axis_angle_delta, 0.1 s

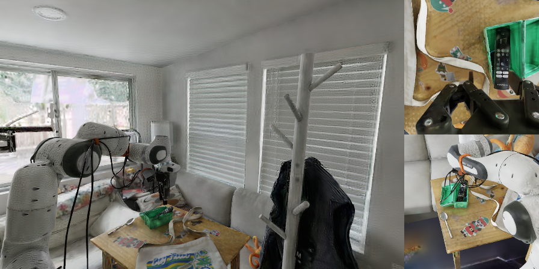R 576 168 144, 2 0 -100, 32 95 0, 59. Camera -56 -727 635, 71 69 -12, 70 -71 2

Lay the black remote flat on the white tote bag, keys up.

position: 5.0 2.8 -0.2; rotation: 0.13 0.23 -0.96 4.0; gripper: 5.9
